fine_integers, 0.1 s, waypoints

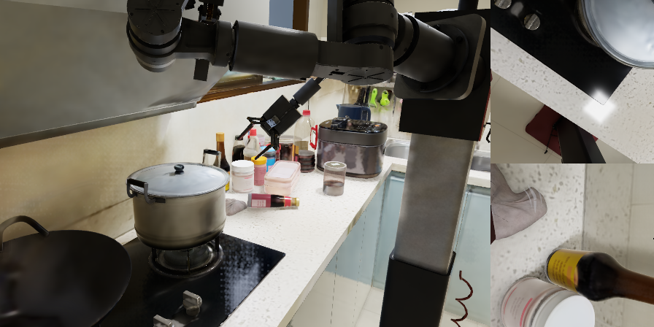R 513 88 191, 60 37 -71, 74 10 67, 84. L 290 546 481, 24 1 -97, 65 -74 15, 86. Camera -176 1043 529, 56 -77 -31, -81 -59 0
51317,8822,19081,16519,21170,10350,8399,28980,54560,48055,28400,10980,3509,8560

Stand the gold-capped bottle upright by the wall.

50546,8135,18306,14670,22135,9737,8560,28990,54557,48024,28405,10982,3521,8560
